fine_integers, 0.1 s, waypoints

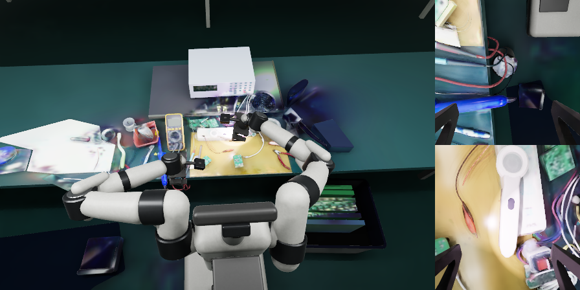R 535 -71 113, 18 34 -92, 98 -17 13, 89. L 314 184 139, 3 0 -100, -100 -1 -3, 89. Camera -154 45 1169, 50 -2 -86, -5 -100 0
53518,-7067,11312,-22371,-19217,-5444,8934,31382,18390,13937,-22132,21949,-318,8904

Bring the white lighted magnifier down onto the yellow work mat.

55424,-3783,10736,-22162,-18161,-6197,8917,31285,18191,13937,-22132,21949,-318,8904
